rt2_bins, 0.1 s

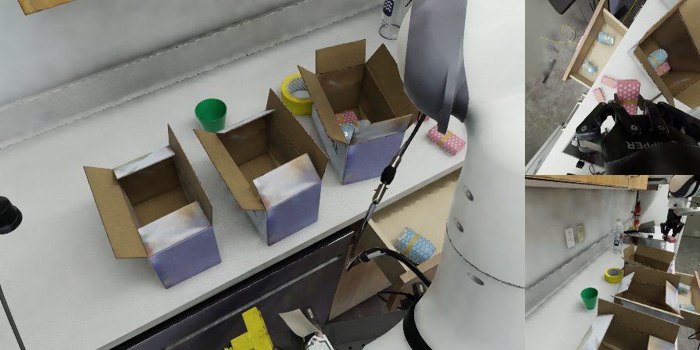R 574 -259 434, 0 -1 -100, 59 81 -1, 45. Camera -76 219 1060, 59 -7 -81, -17 -98 -4

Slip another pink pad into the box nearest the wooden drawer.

0 128 147 129 126 131 106 242
